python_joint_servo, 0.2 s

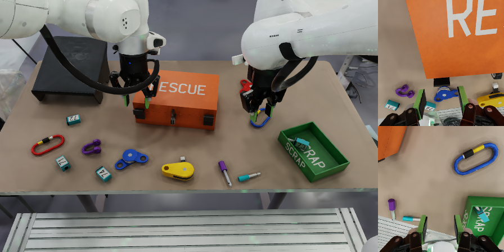R joints 9 -4 15 -129 1 117 4, 429 -217 119, -15 -6 -99, 40 -92 0, 42. L joints -22 12 -6 -109 -2 110 -17, 485 144 113, -21 3 -98, -14 -99 0, 51. Camera -135 12 713, 66 -3 -75, -2 -100 2
right.servo_j([0.154, -0.065, 0.256, -2.247, 0.017, 2.036, 0.066])
right.gripper.move(0.042)
left.servo_j([-0.376, 0.208, -0.103, -1.900, -0.028, 1.917, -0.304])
left.gripper.move(0.051)

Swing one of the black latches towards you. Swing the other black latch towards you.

right.servo_j([0.172, -0.011, 0.277, -2.175, 0.035, 2.006, 0.201])
right.gripper.move(0.048)
